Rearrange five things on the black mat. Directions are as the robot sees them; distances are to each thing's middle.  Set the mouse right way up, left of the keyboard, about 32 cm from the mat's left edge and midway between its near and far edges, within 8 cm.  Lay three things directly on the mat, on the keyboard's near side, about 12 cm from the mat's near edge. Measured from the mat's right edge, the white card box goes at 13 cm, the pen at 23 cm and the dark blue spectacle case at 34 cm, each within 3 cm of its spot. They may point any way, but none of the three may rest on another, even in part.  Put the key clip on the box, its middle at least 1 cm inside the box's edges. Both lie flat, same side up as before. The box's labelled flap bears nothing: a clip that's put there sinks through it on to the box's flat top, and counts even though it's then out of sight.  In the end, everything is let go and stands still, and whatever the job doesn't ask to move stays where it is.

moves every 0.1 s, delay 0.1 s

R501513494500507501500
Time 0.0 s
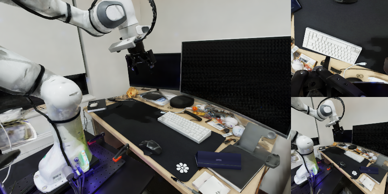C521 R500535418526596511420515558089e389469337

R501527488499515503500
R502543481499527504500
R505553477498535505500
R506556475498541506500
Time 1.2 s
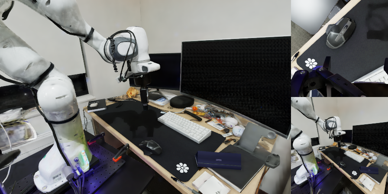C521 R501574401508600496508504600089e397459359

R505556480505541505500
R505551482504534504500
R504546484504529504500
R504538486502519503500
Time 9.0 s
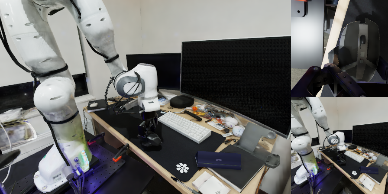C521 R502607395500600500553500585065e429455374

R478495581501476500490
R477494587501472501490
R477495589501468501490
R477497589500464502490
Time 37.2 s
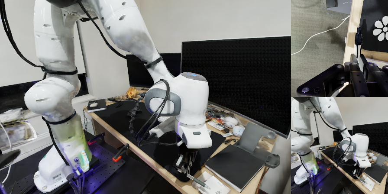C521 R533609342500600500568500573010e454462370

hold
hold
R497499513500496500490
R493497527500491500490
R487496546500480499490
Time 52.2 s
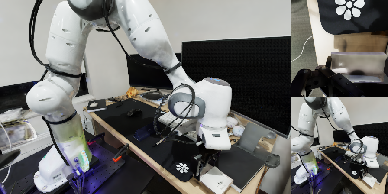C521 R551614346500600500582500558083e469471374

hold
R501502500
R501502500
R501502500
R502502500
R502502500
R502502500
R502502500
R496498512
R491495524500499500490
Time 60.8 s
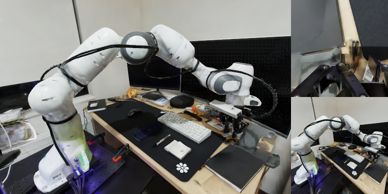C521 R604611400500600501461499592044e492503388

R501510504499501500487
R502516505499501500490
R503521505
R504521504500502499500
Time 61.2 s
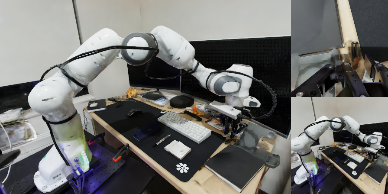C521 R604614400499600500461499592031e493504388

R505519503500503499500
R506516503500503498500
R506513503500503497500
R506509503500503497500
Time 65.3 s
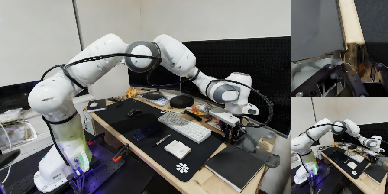C521 R606622400500600500463500593032e495510388

R501503498
hold
R500500500500500500500
hold
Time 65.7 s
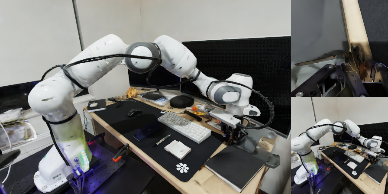C521 R606623399500600499464501593032e495511388

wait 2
R499501502500500500469
R499502504500500500469
R498502503500500500471
R498502503500500500476
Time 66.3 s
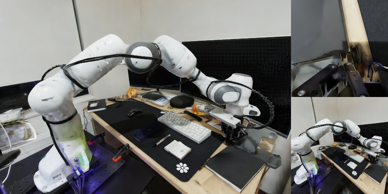C521 R606623399500600499464501593025e495511388

R498502503500500500476
R498502503500500500476
R498496503
R498490503
R498481503
R498471503
R498465503
R498458503
R496462503
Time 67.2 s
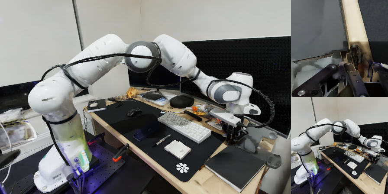C521 R607621399501600500464501593024e495510388

R494469502
R493477502
R493481502
R492483502
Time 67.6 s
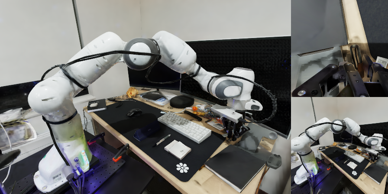C521 R607617399501600500464501593024e494508388

R493483502
R493484502
R494487501
R495493500
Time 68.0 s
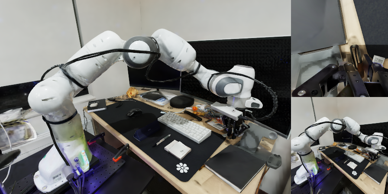C521 R607613400500600500464500593024e494507388

R496498499
R498502498
R500503498
R502503499
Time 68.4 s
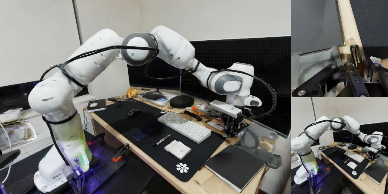C521 R605612400499600500464500593024e493504388

R503501500
R503501501
R503501501
R503501501
R503501501
R503501501
R503501501
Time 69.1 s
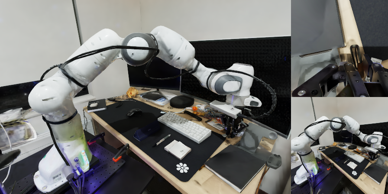C521 R605612399499600499464500593024e493504388

R502501500
R502501500
hold
R488495499
R475489497500499500490
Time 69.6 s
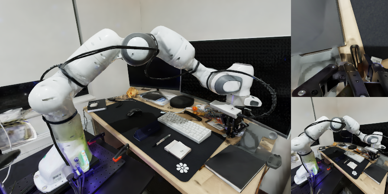C521 R605612399500600499464501593024e492503388

R454481495500497500490
R436473494500496501490
R418471492500494501490
R405472490501492502490
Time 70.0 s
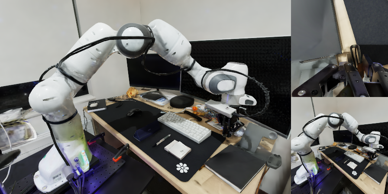C521 R598610399501600499463502593024e487495388

R397478489501490502490
R393484487501489502490
R393489487501488501490
R394491488501488500490
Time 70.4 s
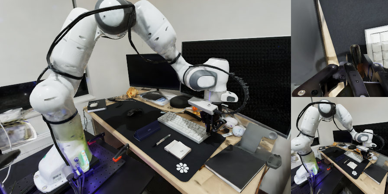C521 R575605396500600499457501590024e474477386

R396492489501489500490
R398493489501489500490
R408497490502490500490
R418501491502491500490
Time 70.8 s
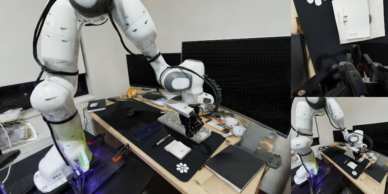C521 R548605394499600499450501586024e459465382

R437509493501493499490
R453516494501494499490
R471519496501495499490
R483521497501496500490
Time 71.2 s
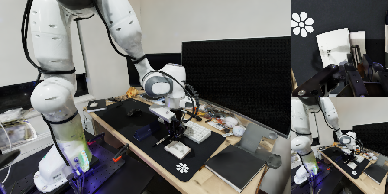C521 R531609392500600499446500584024e450461380

R492518498501497500490
R496518499
R498515500
R498513501
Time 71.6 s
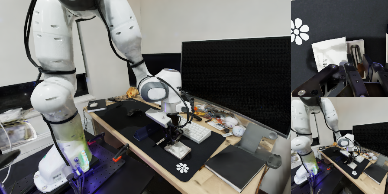C521 R528614391500600499445501583024e452462381

R498511501
R499509501
R499509502
R499508502
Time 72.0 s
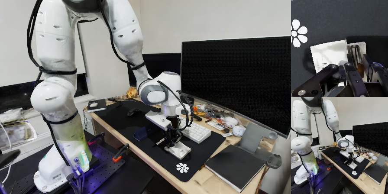C521 R528617391500600499445501583024e454463381

R499507502
R499505502
R500504503
R500503503
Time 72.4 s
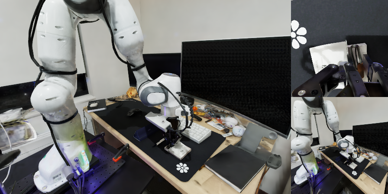C521 R528618391500600499445501583024e455463382

R500502503
R500502502
R500502501
hold
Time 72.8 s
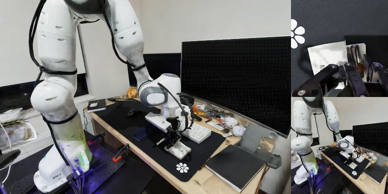C521 R528618391500600500444500583024e456464382

hold
hold
hold
hold
R500499499500500500514
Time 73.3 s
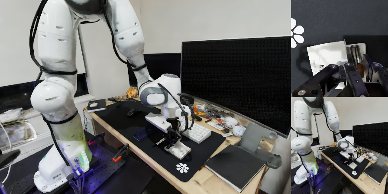C521 R528619392500600500443500582024e456464382

R500499499500500500512
R500499499500500500512
R500499499500500500505
R500489500
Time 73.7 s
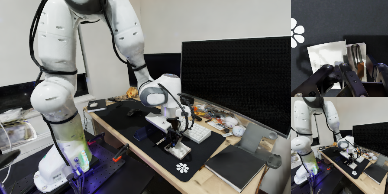C521 R528618391500600500443500582036e456464382

R500479500
R498461499
R494444498
R486429493
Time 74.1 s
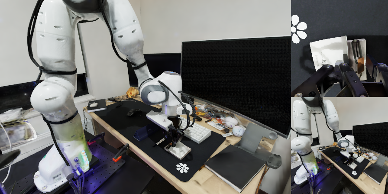C521 R529614392501600501443500582036e453462381

R480420487
R473424483
R468433481
R466447482
